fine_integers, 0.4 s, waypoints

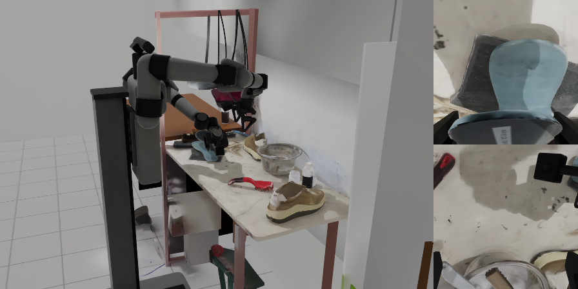R 424 40 257, -13 21 -97, 2 98 21, 89. L 393 268 69, 12 51 -85, -98 19 -2, 67. Camera -363 -1632 837, 35 87 -34, 93 -37 0
42351,4020,25729,-68,-29947,-3231,8868,39272,26786,6932,-17024,20502,4635,6746

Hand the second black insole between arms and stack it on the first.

42362,4002,25711,-96,-29948,-3228,9000,38369,27813,6026,-17885,20160,5019,2734
